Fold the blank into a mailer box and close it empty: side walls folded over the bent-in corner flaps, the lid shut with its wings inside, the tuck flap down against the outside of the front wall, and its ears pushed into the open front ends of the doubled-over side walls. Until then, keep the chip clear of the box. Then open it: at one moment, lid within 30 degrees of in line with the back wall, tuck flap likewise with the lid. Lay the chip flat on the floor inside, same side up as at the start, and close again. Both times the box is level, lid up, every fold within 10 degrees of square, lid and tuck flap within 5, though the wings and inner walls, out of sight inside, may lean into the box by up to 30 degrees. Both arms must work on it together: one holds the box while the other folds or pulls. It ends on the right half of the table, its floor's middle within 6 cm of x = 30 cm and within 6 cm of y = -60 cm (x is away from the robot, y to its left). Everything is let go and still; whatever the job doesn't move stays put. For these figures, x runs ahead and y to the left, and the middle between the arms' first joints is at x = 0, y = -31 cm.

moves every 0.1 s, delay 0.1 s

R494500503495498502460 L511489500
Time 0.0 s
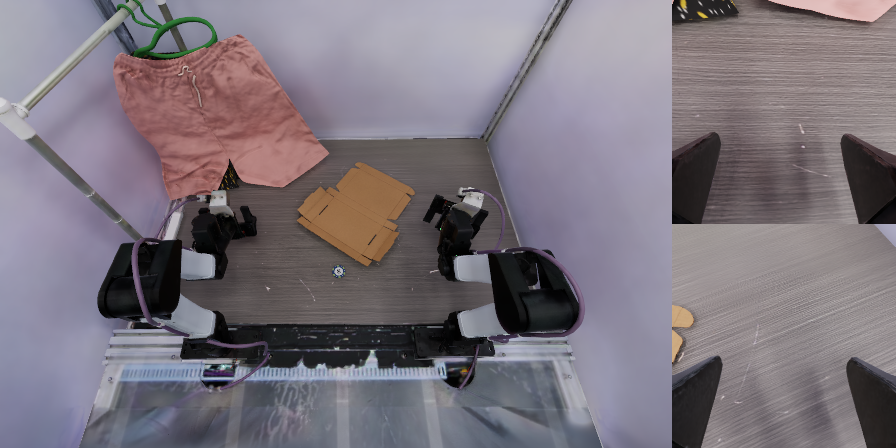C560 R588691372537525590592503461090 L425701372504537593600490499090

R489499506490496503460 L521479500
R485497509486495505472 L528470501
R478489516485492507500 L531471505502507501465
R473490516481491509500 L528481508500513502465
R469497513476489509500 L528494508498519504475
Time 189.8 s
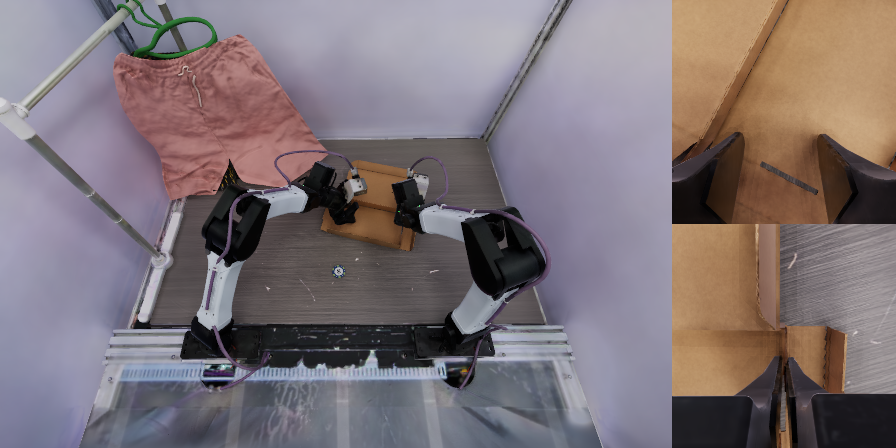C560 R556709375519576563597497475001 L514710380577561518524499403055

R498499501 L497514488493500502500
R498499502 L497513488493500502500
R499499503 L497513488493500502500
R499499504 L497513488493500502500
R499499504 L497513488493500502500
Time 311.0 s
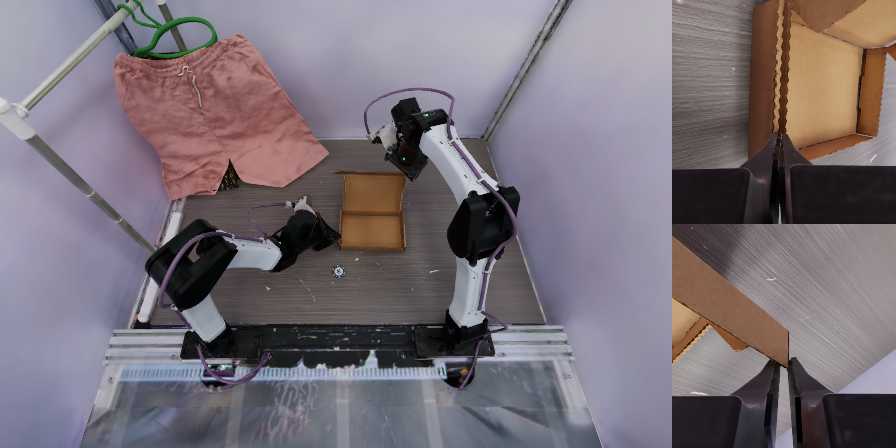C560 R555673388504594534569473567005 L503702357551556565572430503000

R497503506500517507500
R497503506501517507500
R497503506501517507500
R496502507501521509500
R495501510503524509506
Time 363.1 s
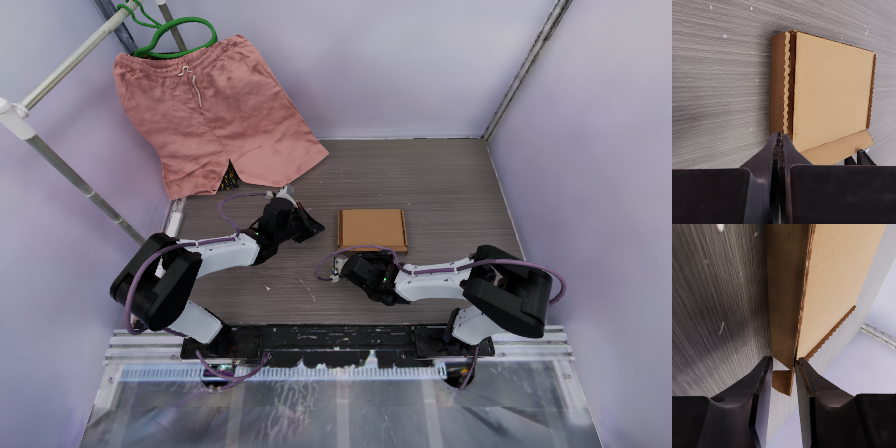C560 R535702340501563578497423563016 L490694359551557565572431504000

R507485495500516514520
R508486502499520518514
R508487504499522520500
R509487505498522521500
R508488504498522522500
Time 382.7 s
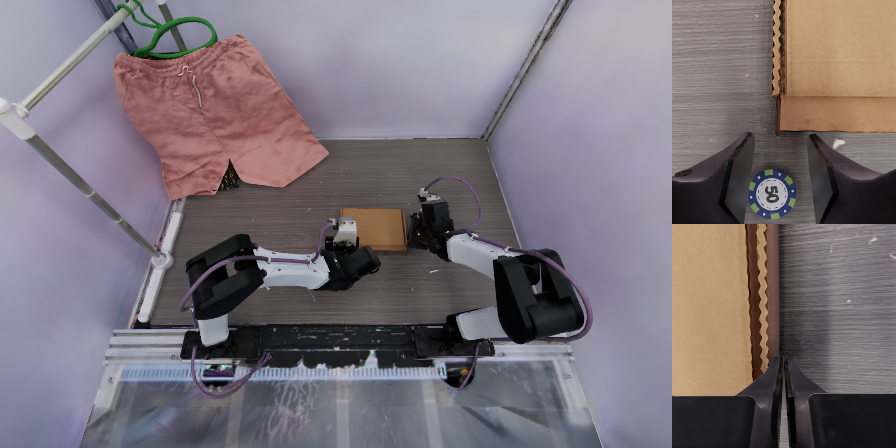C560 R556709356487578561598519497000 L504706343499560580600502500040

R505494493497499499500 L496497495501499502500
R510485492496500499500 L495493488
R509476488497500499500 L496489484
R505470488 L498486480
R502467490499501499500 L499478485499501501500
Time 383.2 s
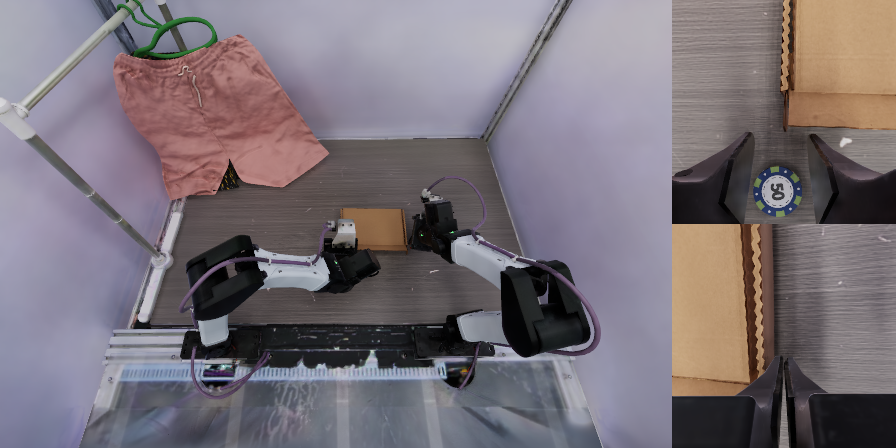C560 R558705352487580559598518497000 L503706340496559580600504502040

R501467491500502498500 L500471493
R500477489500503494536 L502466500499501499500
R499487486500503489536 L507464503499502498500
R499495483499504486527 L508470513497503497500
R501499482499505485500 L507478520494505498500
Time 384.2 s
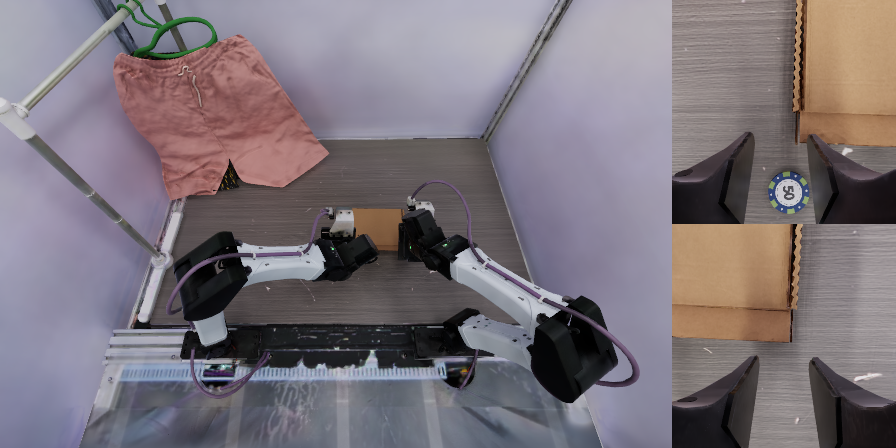C560 R552697341499580560600500502035 L501699345495562578600505502040

R506498503501504497500 L512502498498504496500
R506498503500503498500 L510506497498504497500
R505497503501503498500 L508509496498504498500
R505498503500503498500 L505511495497504500500
R504497503500503498500 L505513495496504501500
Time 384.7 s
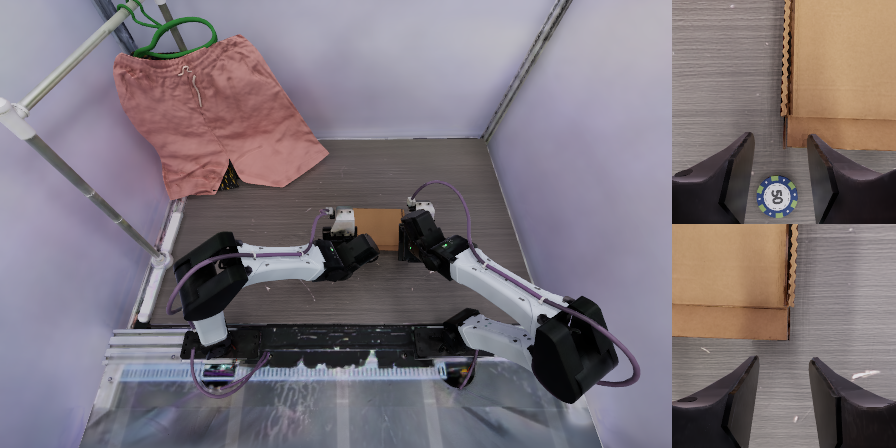C560 R552697341500580560600499501035 L503699346498561579600501502040

R504498503500503498500 L504513495496504501500
R502497503 L504513494496504501500
R501497504 L503511494496504501500
R500498503 L503509494496504501500
L503508494496504501500
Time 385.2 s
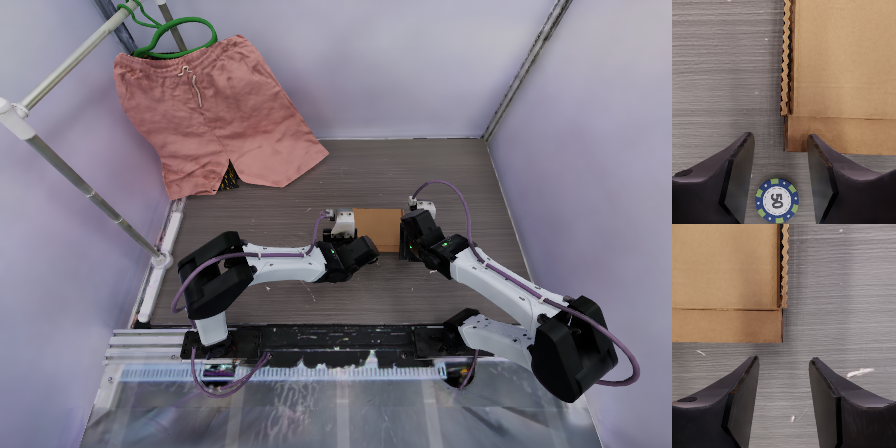C560 R553696341503579561600498498035 L503701346498561579600501502040

L503507494496504501500
L503507494496504501500
L503507494496503501500
L502506495497503501500
L502505496497502501500
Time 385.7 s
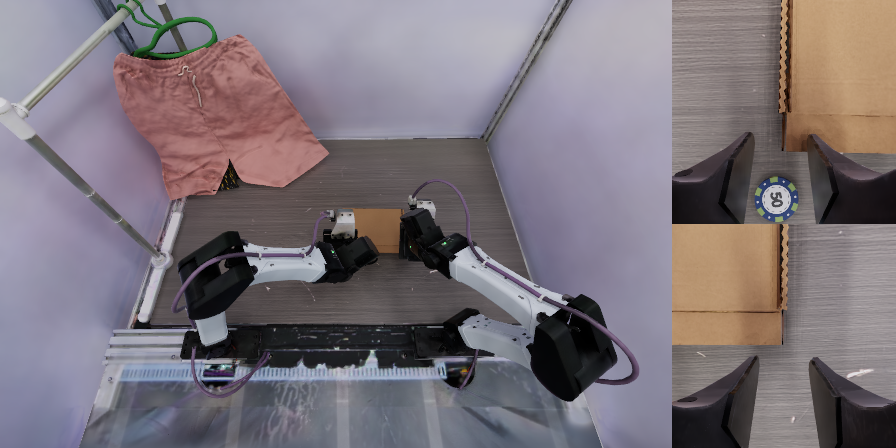C560 R553696341503580560600497498035 L504702345499562578600501501040

L501502497
L501500498
hold
hold
hold
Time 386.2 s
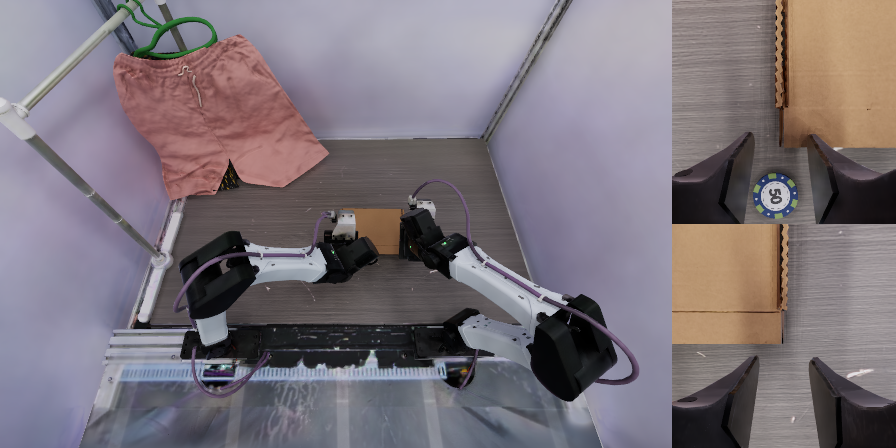C560 R553696341503580560600497498035 L504703345500564577600502499040

hold
hold
L501498500
L501498501
L502498501
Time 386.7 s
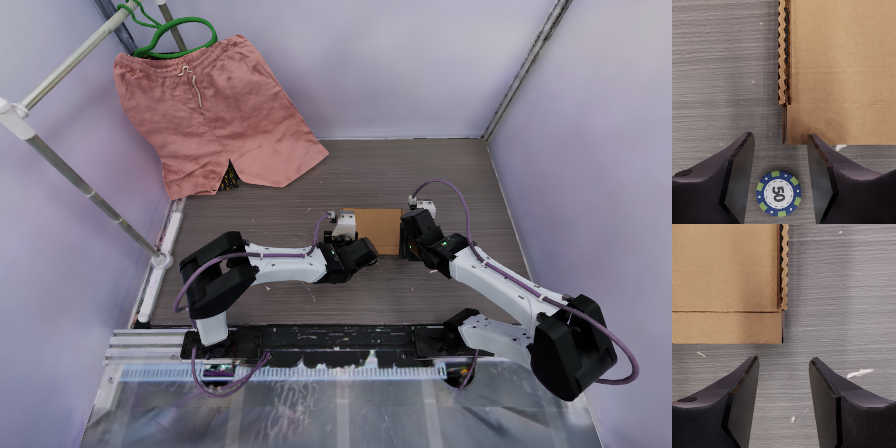C560 R553696341503580560600497498035 L503704344499564577600503499040

L502498502
L502499502
L503501502
L503502502
L502504502
L503504503
L503503503
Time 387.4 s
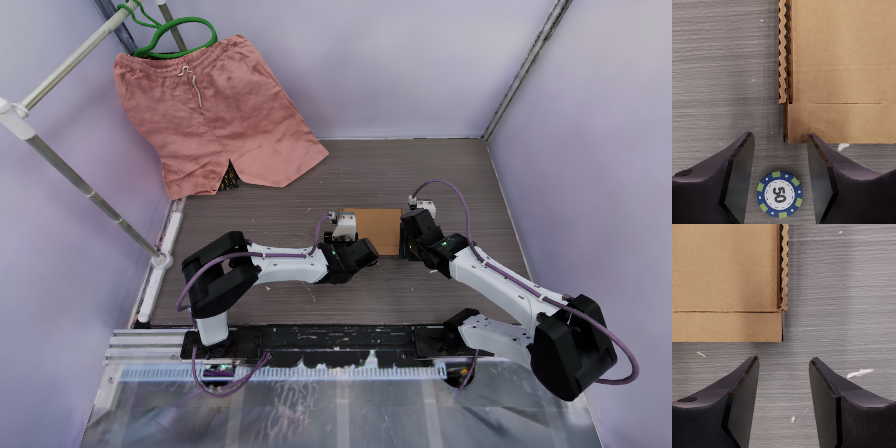C560 R553696341503580560600497498035 L503705344498565576600504499040

L503504504
L502504504
L501503504
L500503503
L499502502
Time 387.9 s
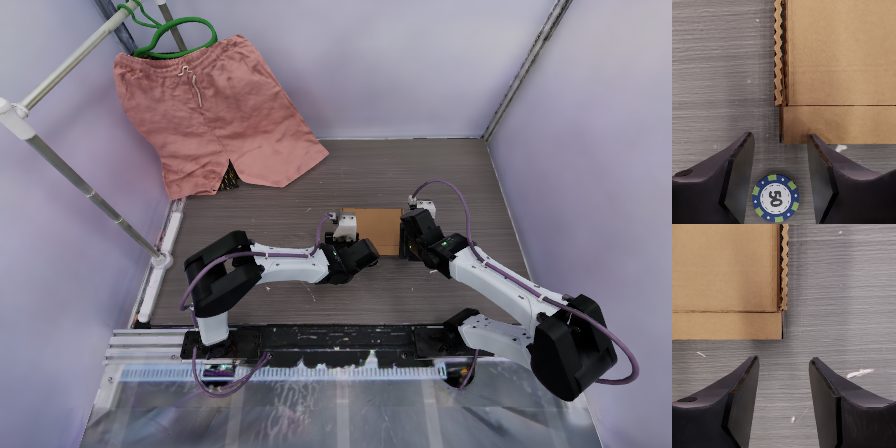C560 R553696341503580560600497498035 L504705344499564577600503499040

L499503502
L498503502
L498503502
L498503502
L497503501
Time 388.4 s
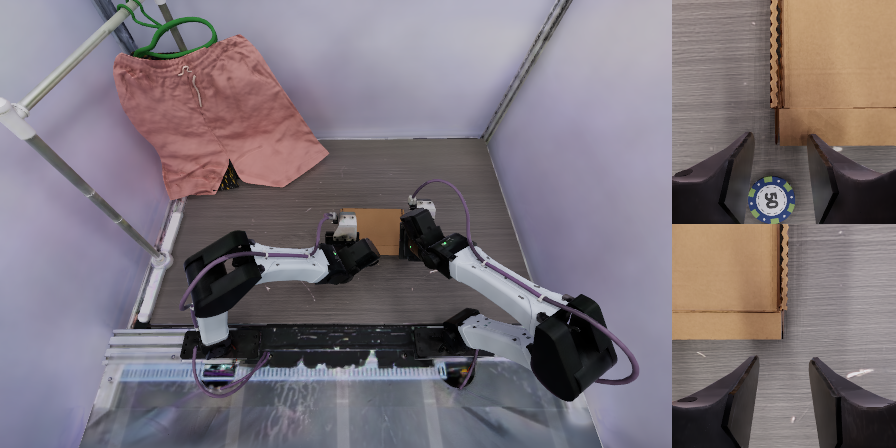C560 R553696341503580560600497498035 L505705345500564577600501499040

L496503500
L497502500
L498502500
hold
hold
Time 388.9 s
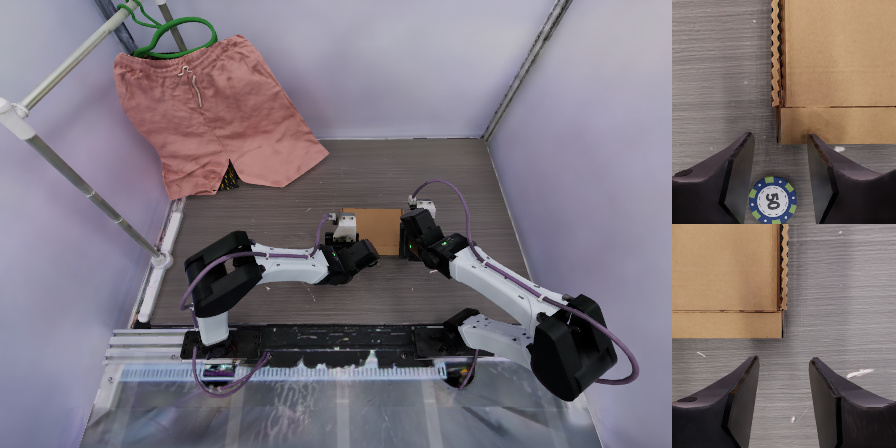C560 R553696341503580560600497498035 L504706345500564577600502499040

hold
L500502501
L500503501
L500504502
L499505502
L499505503
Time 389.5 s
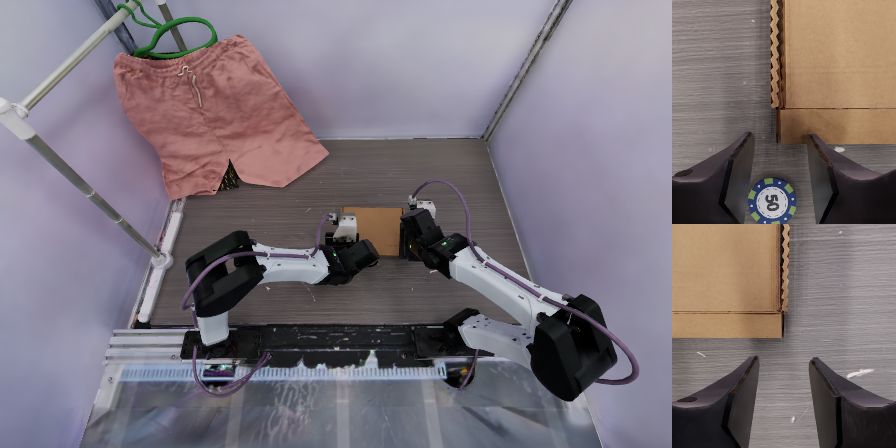C560 R553696341503580560600497498035 L505707345500564577600502498040

L499504502
L498503502
L498502502
L498502502
L498501502
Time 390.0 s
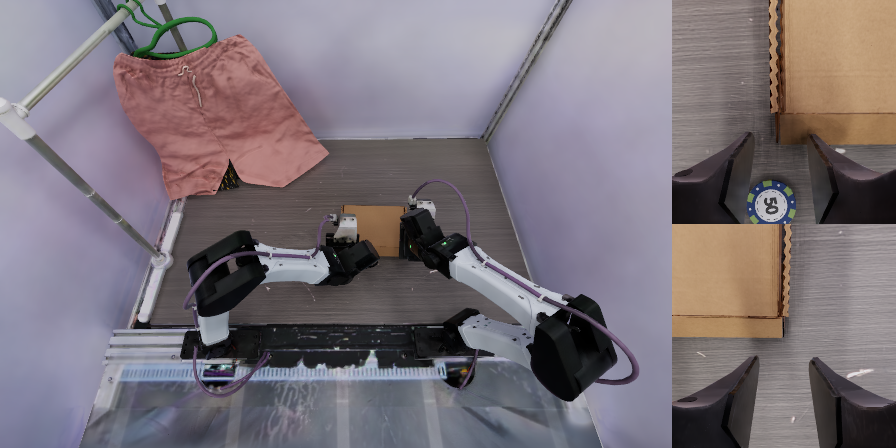C560 R553696341503580560600497498035 L505707345500564577600502498040

L498501502
L498501501
L498501500
L499501500
L499501499
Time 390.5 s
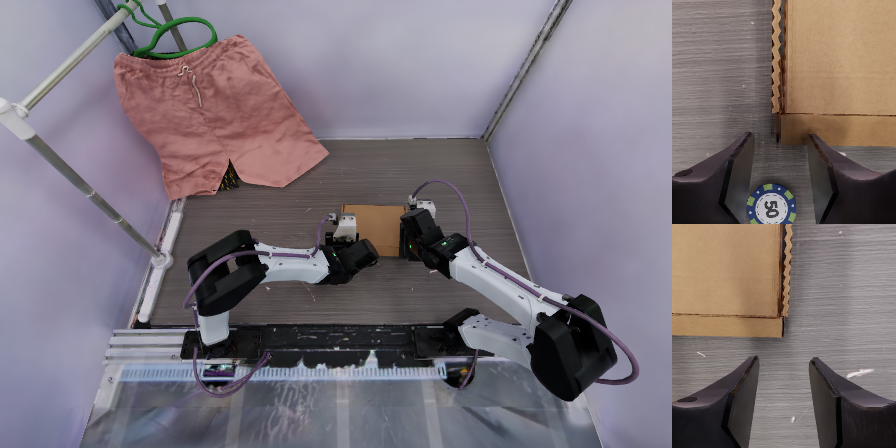C560 R553696341503580560600497498035 L504707345500564577600502499040

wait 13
L499499499
L499497499
L499496498
L499494498
L499492498
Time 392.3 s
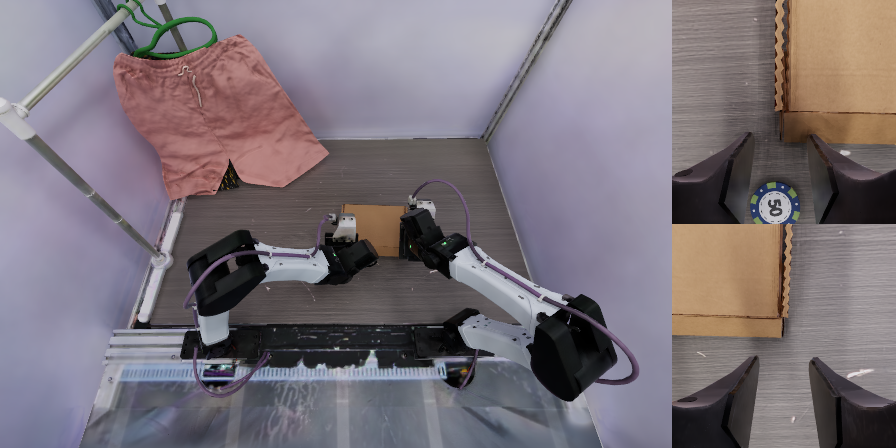C560 R553696341503580560600497498035 L504708345499564577600503499040

L500490498501499500500
R499499501501499500500 L502485494502499498500
R498499502 L504480491504498497500
R498500511502499501500 L508477492511498494500
R498501521 L511474493518498492500
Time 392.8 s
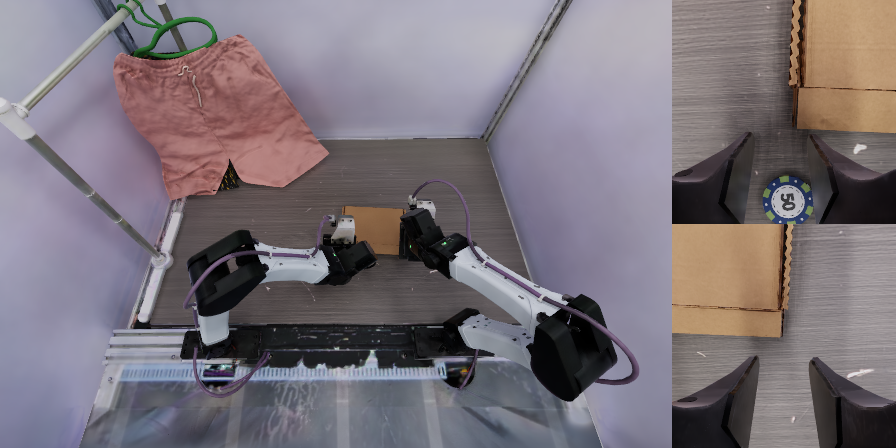C560 R553696341503580560600497498035 L501709343496566575600508499040

R498502528 L511476492522499492500
R498500532503500501500 L511477494522499491500
R496495527505499502500 L513475499519498489500
R496494525505499502500 L513479503514498489500
R497494522504499502500 L513482505509498490500
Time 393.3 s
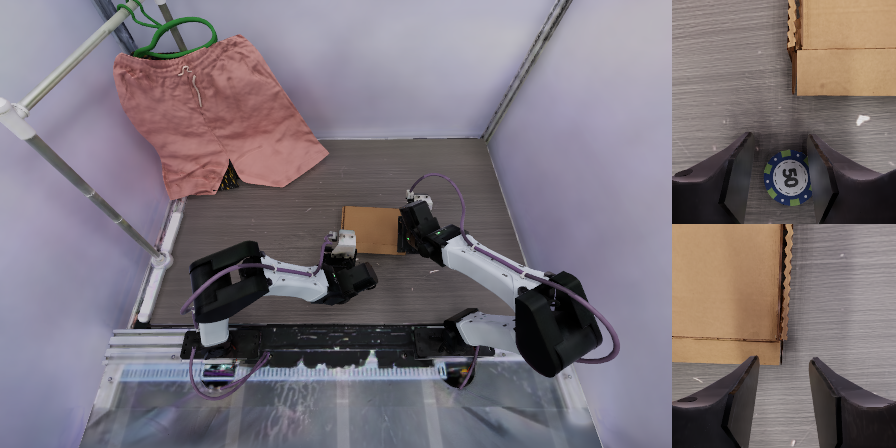C560 R553699348504581559600497498035 L501710338498554584600509497040

R498495522503500501500 L512485504507498491500
R499496519 L511488503506499492500
R499495514 L509491503505499493500
R499495510 L508494502505499494500
R499495508503500500500 L507497502505498495500
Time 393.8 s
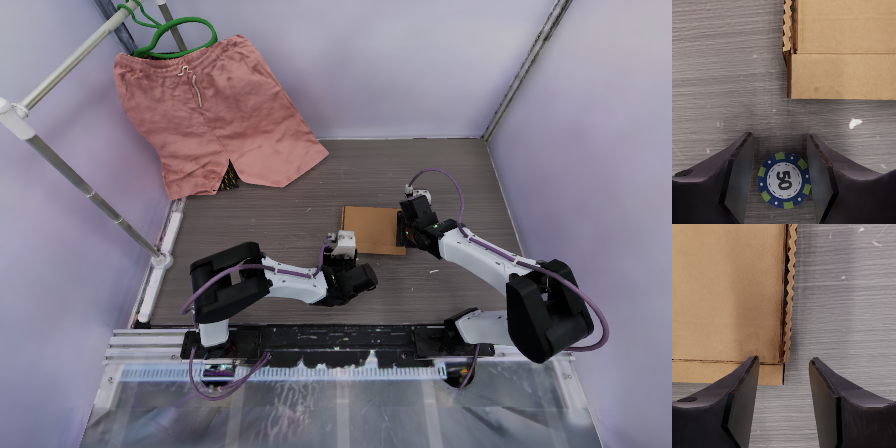C560 R553700352504581559600497497035 L502710339499552585600506498040

R499495507 L507497503505498495500
R500495507 L506496502505499496500
R500494507 L505496501504499496500
R499494507 L504496500503499497500
R500494507 L504496500503499497500
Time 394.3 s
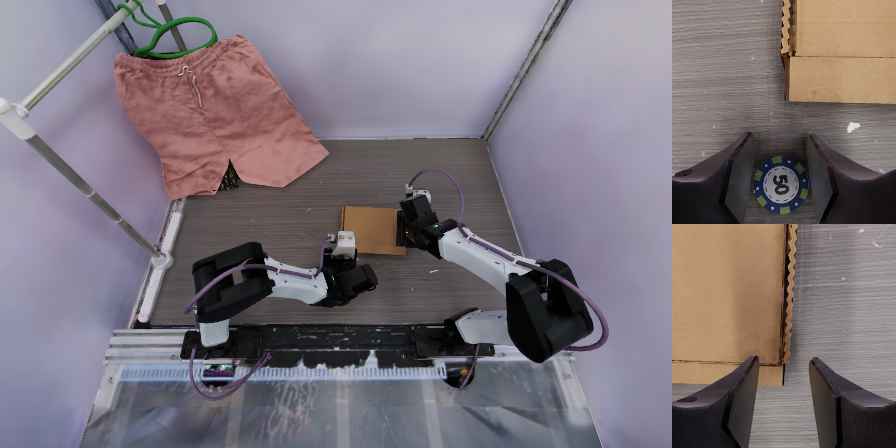C560 R553700352504581559600497498035 L502710339499551586600504498040

R500495506 L504495500503499497500
R500497504 L504496500503499498500
R501498503 L504496500503499498500
R501499501 L504496500503499498500
R502499501 L504496500502500498500
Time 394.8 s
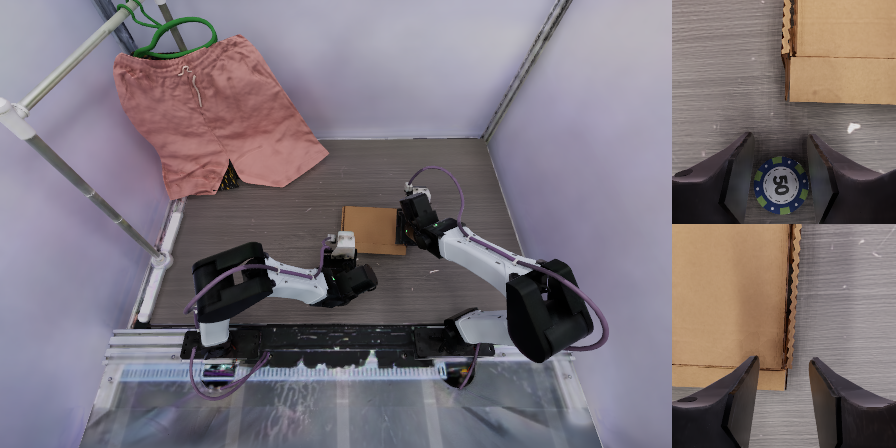C560 R553699354503579561600498498035 L502710339499550587600504499040

L504496500
L504496500
L503496501
L502497501
L502497501
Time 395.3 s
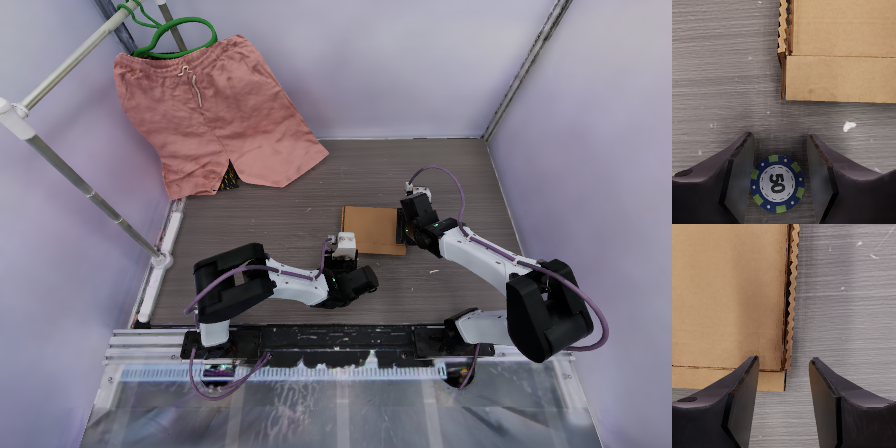C560 R553699354503579561600498498035 L503710339499550587600503499040

L501497501
L501497501
L501497501
L501498501
L501498501
L501498501
L501498501
L501498500
L501498500
L501498501
L501498500
L501498500
L501498500
R501501494500502501500 L501485497499502501500
R501501488500504501500 L501471494498503503500
R502502482501505501500 L505462505497510501495
R502503477501505500500 L509458516496518500495
R502508476499503499500 L506475515495517501492
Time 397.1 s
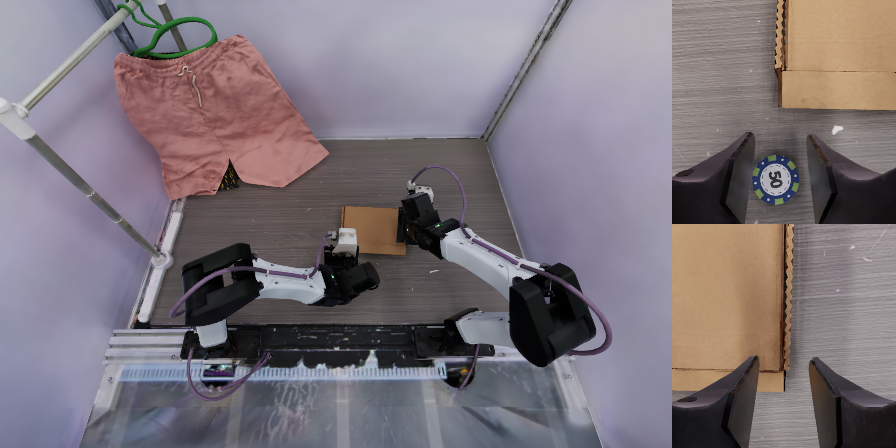C560 R553696353505577564600499494035 L505699340505549587600502493036

R502511475497503499500 L505482520494520502492
R503513473497503499500 L506488519493524503492
R503513475496502499500 L510493522494528503492
R502512479496500499500 L513493525497530500492
R503511485496500499500 L516498523499532500492
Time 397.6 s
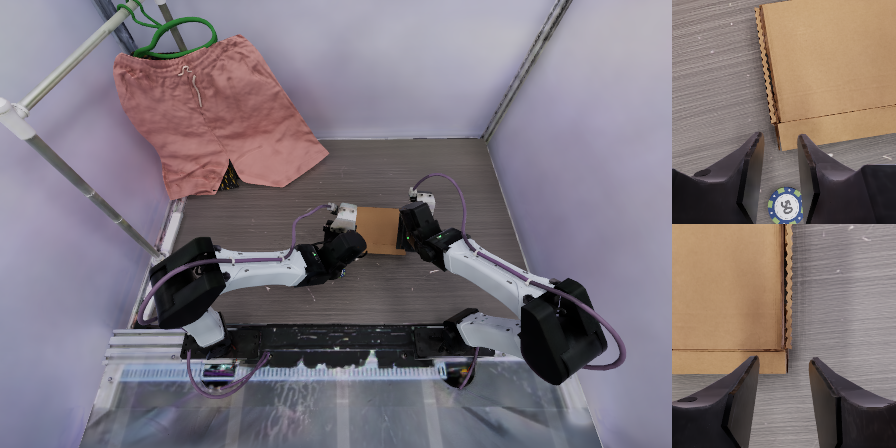C560 R553696349505575566600500492035 L505690351521552583597501475023

R503513486496500498500 L519503519499534500492
R503513486496500498500 L520503518500535500492
R503513486496500498500 L520504518500535499493
R502510488496500499500 L521505518500535499494
R501505493 L522506519499535499495
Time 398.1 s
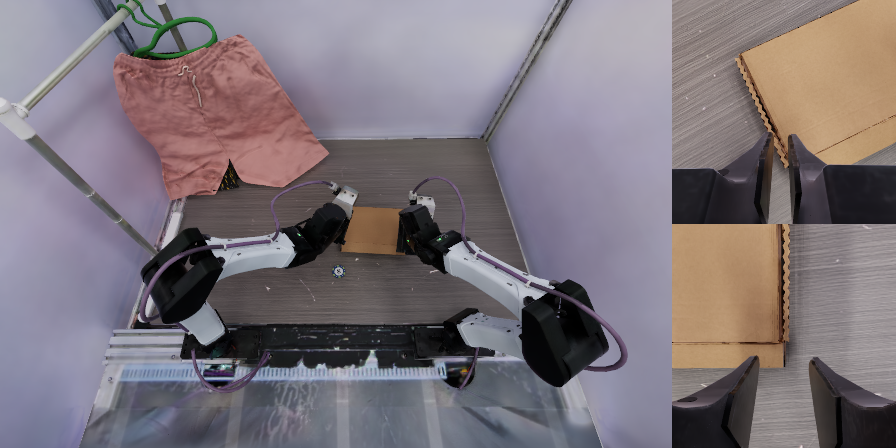C560 R553699346506577563600498493035 L506690361543554572585502447010

R500501497 L524502520500535498495
L526497521501536496495
L524497520501536496500
L522499518500536497500
L520501518499534498500
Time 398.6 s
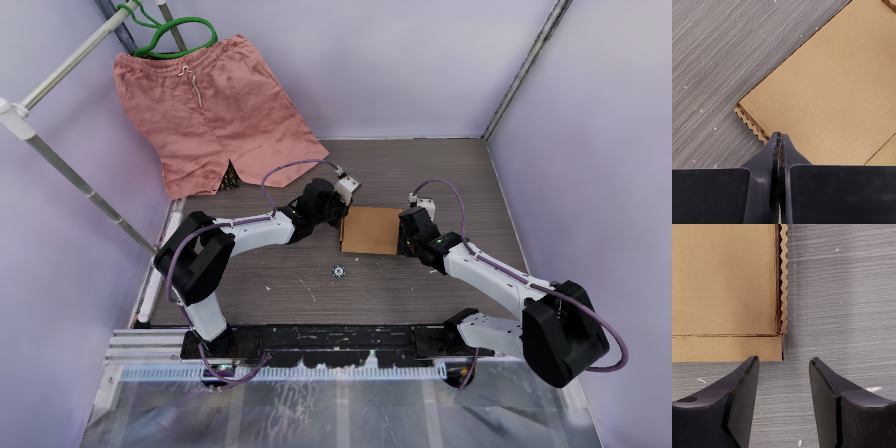C560 R553699346506578563600498492035 L510690372564553556565502424000

L517503517498533498500
L528508511497529498506
L538513504496526499500
L536515495496521499500
L540516491495521499500
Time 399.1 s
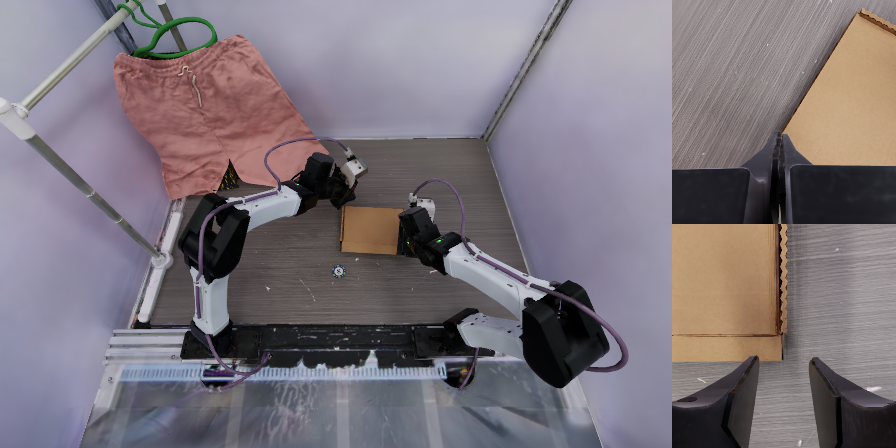C560 R553699346506578563600498492035 L517690383575553540546503411000

L544516489495522499500
L541512491496520498500
L542515490495520499500
L542518488494521500500
L536515490495519499500
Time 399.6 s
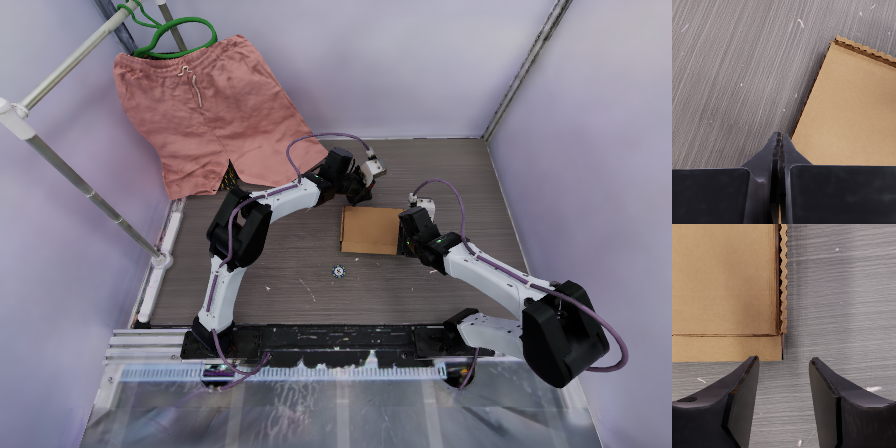C560 R553699346506578563600498492035 L531693385580554528531502405000

L538515491495519499500
L537516490495519499500
L538512493496518498500
L527510491497514497500
L515510487496511498500
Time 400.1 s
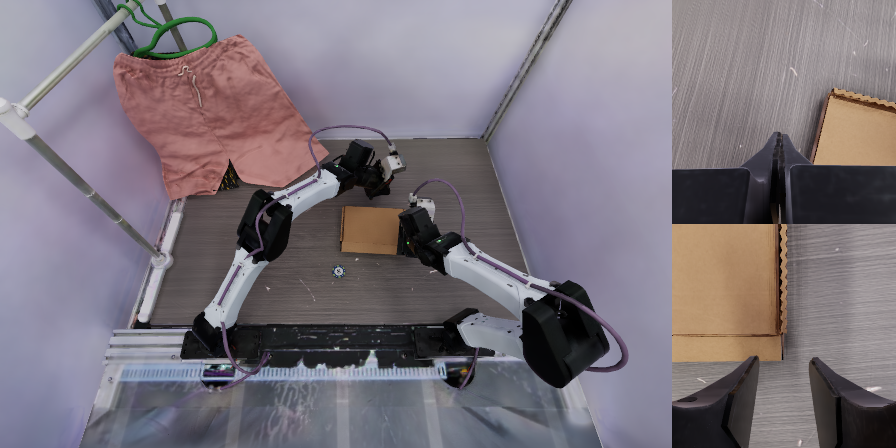C560 R553699346506578563600498492035 L545694389583552518519504402000

L508514489496508497500
L508517493498508496500
L508523494498508496500
L507527495497508497500
L506526494497507497500
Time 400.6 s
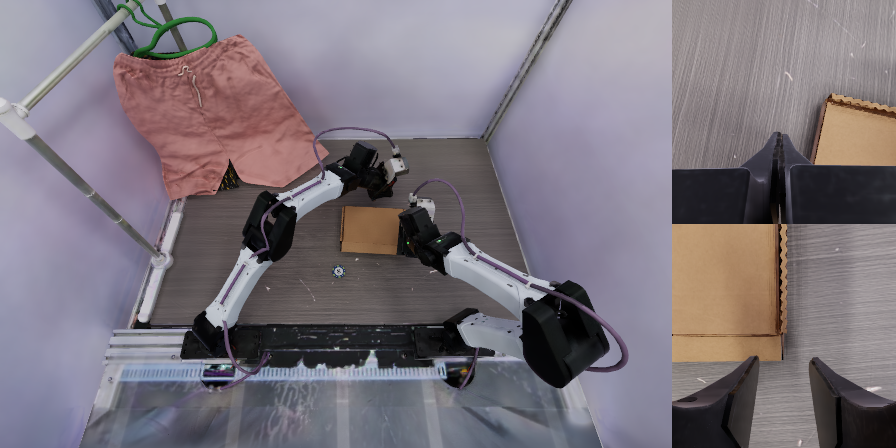C560 R553699346506578563600498492035 L545698389583553517518503402000

L506520494497507496500
L506513495499507495500
L506512495499507495500
L505513493498507496500
L503518492497507497500
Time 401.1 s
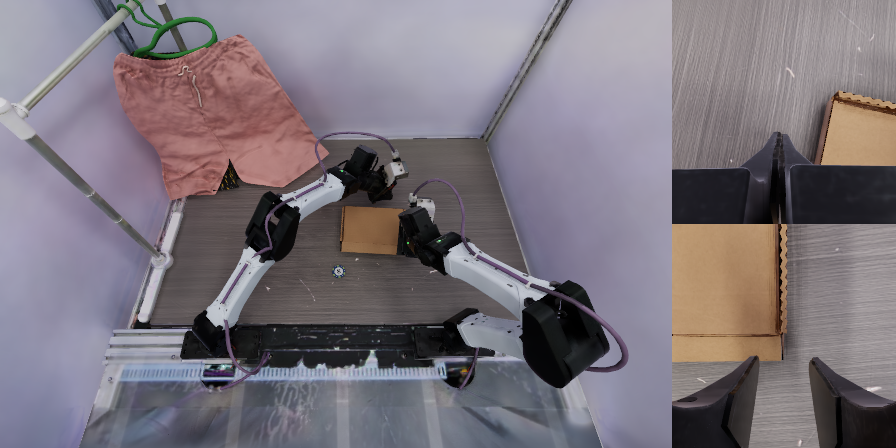C560 R553699346506578563600498492035 L546701390583553517518504402000

L503522490496507498500
L502522490496507498500
L502521490496507498500
L502518490496507497500
L503516490496507497500
